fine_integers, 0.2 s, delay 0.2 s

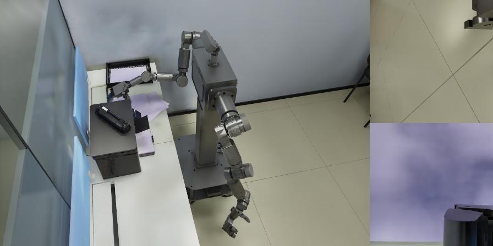R 568 -361 54, -16 15 -98, -89 40 21, 114, tips -59 -32 151, -97 -161 147, -73 -182 144, -5 -90 64. L -88 617 -297, -84 43 -33, 47 29 -83, 123, tips -62 49 146, -92 187 128, -70 213 122, -11 105 32. Base. Camera 444 1272 1636, -14 -64 -76, -98 22 0
56780,-36088,5370,16550,-25878,-3266,11414,-5942,-3211,15105,-9656,-16065,14719,-7330,-18240,14372,-547,-9006,6440,-8817,61704,-29738,-13477,-13749,4075,12276,-6171,4948,14607,-9170,18713,12755,-6996,21306,12204,-1105,10476,3248,0,0,0

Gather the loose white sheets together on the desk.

56786,-36128,4973,16551,-25870,-3268,11513,-5996,-3258,15111,-9612,-16001,14724,-7374,-18306,14363,-553,-8991,6390,-8825,61726,-29715,-13474,-13752,4071,12363,-6152,5024,14585,-9185,18738,12749,-7013,21334,12193,-1110,10476,3230,0,0,0
